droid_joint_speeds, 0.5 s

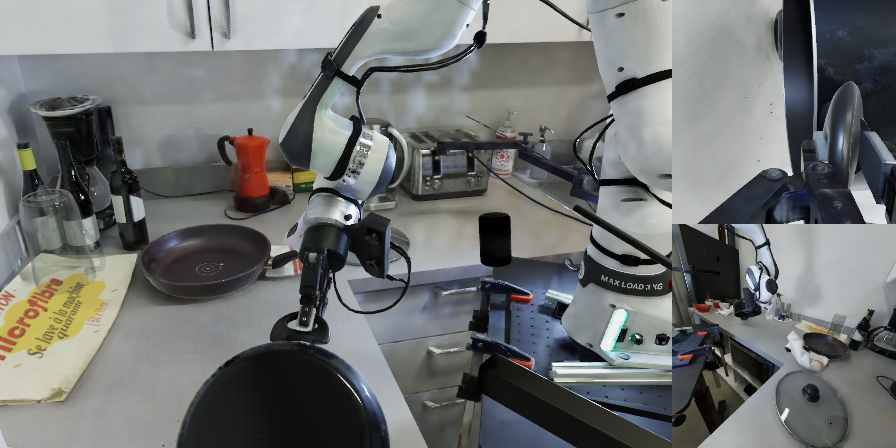R joints 2 22 6 -134 78 117 -64, 441 266 203, -9 89 -44, -7 43 90, 23. Camera 225 808 631, 27 -87 -42, -95 -30 0

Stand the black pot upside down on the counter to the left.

[-0.05, 0.40, -0.06, 0.21, -0.02, 0.00, -0.21, 1.00]
